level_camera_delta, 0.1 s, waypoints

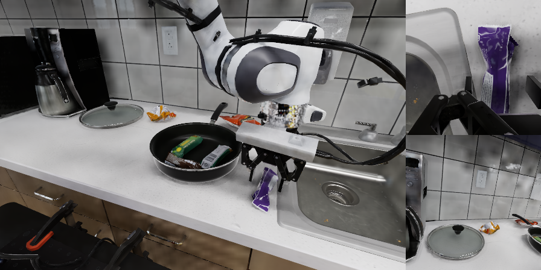R 159 334 377, -2 100 -2, -87 -1 49, 67. Camera 362, 0 47 88, 100 -1 0

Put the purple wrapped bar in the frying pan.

R504511502502500499499
